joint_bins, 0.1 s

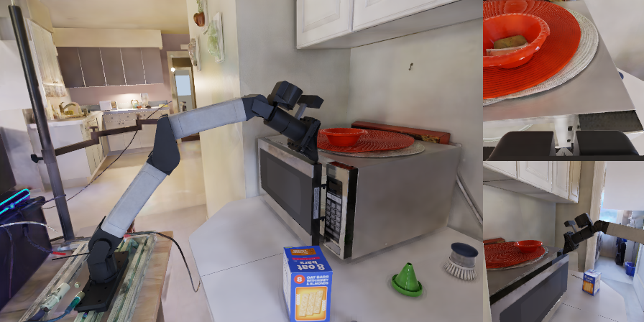R joints 7 131 141 -42 -2 -1, 600 83 311, 84 14 -53, 16 -99 -1, 0. Camera 295 -607 519, 12 95 -27, 99 -14 -5

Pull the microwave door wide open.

128 124 125 121 129 128 0
